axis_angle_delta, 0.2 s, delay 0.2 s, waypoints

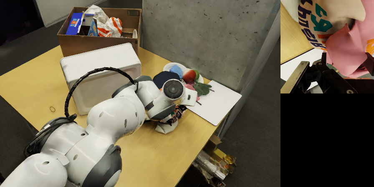R 889 111 139, 55 26 -79, 19 89 42, 68. Camera 223 -261 950, 51 47 -72, 68 -73 0

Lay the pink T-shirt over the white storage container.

position: 0.3 0.0 0.3; rotation: 0.52 -0.57 0.64 1.2; gripper: 0.9
